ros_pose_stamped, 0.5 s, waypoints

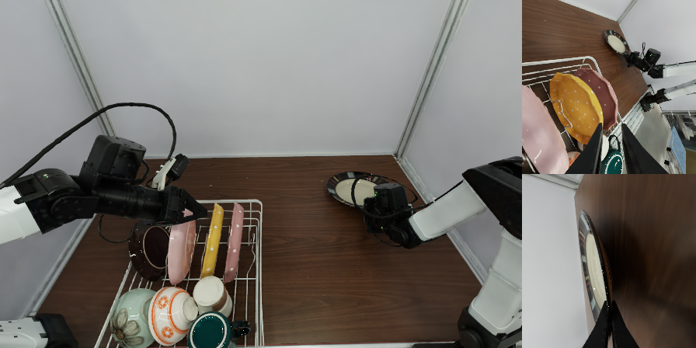R 403 -325 46, 84 -7 -54, -54 -4 -84, 4. L 209 140 247, 32 -73 -60, -44 -67 59, 23. Camera -170 11 657, 77 0 -63, -1 -100 -1
right_pose: {position: {x: 0.4034, y: -0.3255, z: 0.0455}, orientation: {x: -0.622, y: 0.619, z: -0.366, w: 0.311}}
right_gripper: {position: 0.0035}
left_pose: {position: {x: 0.2094, y: 0.1401, z: 0.2468}, orientation: {x: 0.882, y: -0.144, z: 0.245, w: 0.377}}
left_gripper: {position: 0.0229}

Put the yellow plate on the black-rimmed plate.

right_pose: {position: {x: 0.4095, y: -0.3288, z: 0.0735}, orientation: {x: -0.583, y: 0.621, z: -0.384, w: 0.357}}
right_gripper: {position: 0.0000}
left_pose: {position: {x: 0.1929, y: 0.1491, z: 0.2132}, orientation: {x: 0.911, y: -0.132, z: 0.176, w: 0.349}}
left_gripper: {position: 0.0224}
